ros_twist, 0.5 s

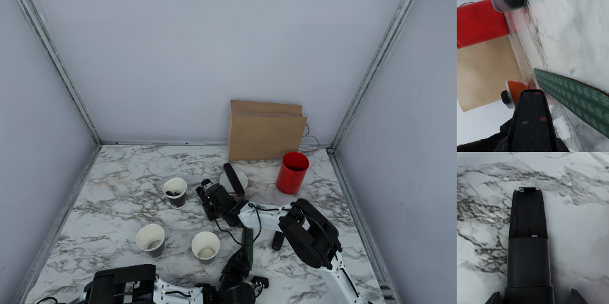R 415 17 14, 60 38 -70, 54 -84 0, 49. L 208 -92 42, 91 -31 -27, -17 31 -93, 35. Camera -88 -29 853, 68 -2 -73, -1 -100 2

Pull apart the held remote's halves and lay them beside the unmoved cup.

right_twist: {linear: {x: -0.027, y: -0.032, z: 0.083}, angular: {x: -0.06, y: 0.04, z: -0.02}}
right_gripper: {position: 0.050}
left_twist: {linear: {x: -0.003, y: 0.005, z: 0.037}, angular: {x: -0.28, y: 0.18, z: 0.08}}
left_gripper: {position: 0.000}
